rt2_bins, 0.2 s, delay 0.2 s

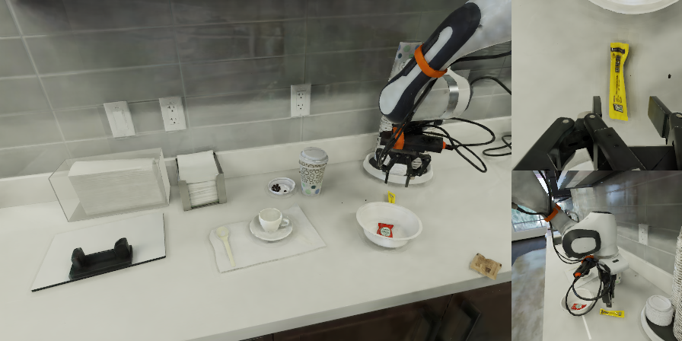R 511 -250 84, -1 0 -100, 92 40 -1, 50. Camera 219 508 527, 69 -54 -48, -64 -77 -5

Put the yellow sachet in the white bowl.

0 128 128 108 129 129 131 111
